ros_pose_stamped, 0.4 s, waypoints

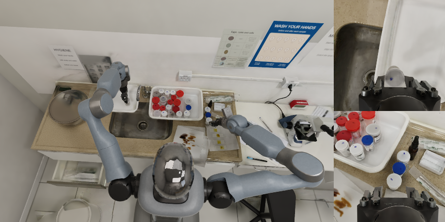R 467 -268 105, 45 21 -87, 42 -91 0, 51. L 577 324 130, -2 0 -100, 98 17 -2, 43. Camera -110 22 1268, 48 2 -88, 6 -100 1
right_pose: {position: {x: 0.4666, y: -0.2678, z: 0.1053}, orientation: {x: -0.944, y: -0.209, z: -0.250, w: 0.057}}
right_gripper: {position: 0.0510}
left_pose: {position: {x: 0.5768, y: 0.3238, z: 0.1296}, orientation: {x: -0.644, y: -0.765, z: 0.007, w: 0.008}}
left_gripper: {position: 0.0434}

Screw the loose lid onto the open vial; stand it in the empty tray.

right_pose: {position: {x: 0.4679, y: -0.2701, z: 0.1065}, orientation: {x: -0.944, y: -0.209, z: -0.251, w: 0.054}}
right_gripper: {position: 0.0508}
left_pose: {position: {x: 0.6094, y: 0.3264, z: 0.1302}, orientation: {x: -0.641, y: -0.767, z: 0.001, w: 0.002}}
left_gripper: {position: 0.0236}
